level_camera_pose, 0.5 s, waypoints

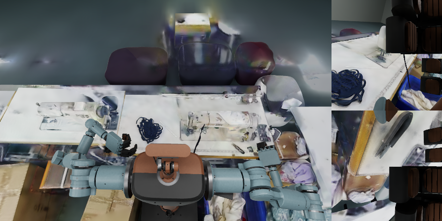R 652 1231 417, 50 83 26, -20 40 -89, 55, tips -73 -69 111, -84 -133 118, -63 -148 116, -14 -81 61, 5 -92 53. L -241 1043 399, 54 62 57, 84 -33 -43, 49, tips -74 75 108, -79 133 114, -57 146 113, -12 83 61, 8 92 53. Camera 1276, -2 85 53, 100 2 0
R663808354550583526480540411055t500500500i500500500m500500500r500500500l500500500 L440761350554562557584467457049t500500500i500500500m500500500r500500500l500500500

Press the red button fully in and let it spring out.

R637810349562568540498552415110t498512507i482467498m483466495 L440761350554562557584467457052l500500499
